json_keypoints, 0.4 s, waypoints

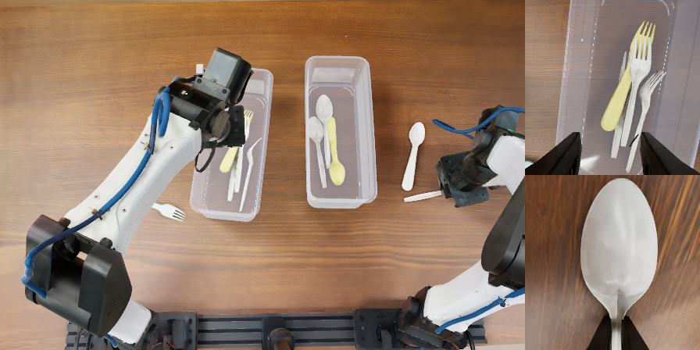R 269 -365 13, 0 0 -100, -98 -19 0, 7. L 349 98 158, 32 -1 -95, 3 -100 3, 39. Camera 22 28 908, 31 -1 -95, -2 -100 0
{"right": {"points": [269.1, -364.4, 133.0, 282.3, -362.0, 13.0, 255.6, -367.1, 13.0]}, "left": {"points": [310.9, 100.3, 271.6, 349.7, 69.1, 158.5, 348.0, 127.9, 157.0]}}

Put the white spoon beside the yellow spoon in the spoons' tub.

{"right": {"points": [274.7, -362.6, 163.5, 291.7, -363.7, 44.3, 272.1, -367.5, 43.2]}, "left": {"points": [280.7, 213.6, 256.8, 313.8, 191.2, 139.7, 271.6, 233.3, 135.0]}}
